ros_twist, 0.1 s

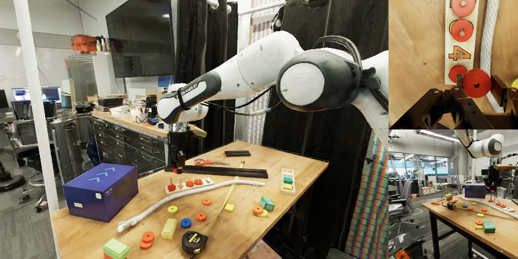R 715 23 107, 1 4 -100, -91 41 1, 36. Camera 125 469 470, 71 -66 -25, -68 -73 -3

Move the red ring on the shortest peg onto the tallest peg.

twist: {linear: {x: 0.023, y: 0.048, z: -0.011}, angular: {x: -0.01, y: -0.02, z: 0.05}}
gripper: {position: 0.021}
